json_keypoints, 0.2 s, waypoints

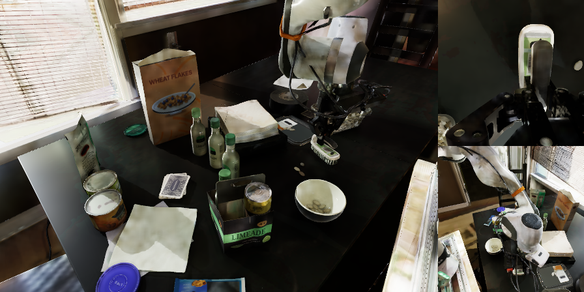R 362 -209 67, -1 0 -100, 46 89 0, 16. Camera 198 498 541, 51 -63 -59, -79 -61 -4
{"arm": {"points": [363.2, -209.2, 187.4, 353.7, -225.0, 67.5, 370.2, -193.2, 67.3]}}

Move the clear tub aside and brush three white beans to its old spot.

{"arm": {"points": [367.4, -213.1, 170.8, 363.1, -222.5, 50.9, 372.2, -204.4, 50.8]}}
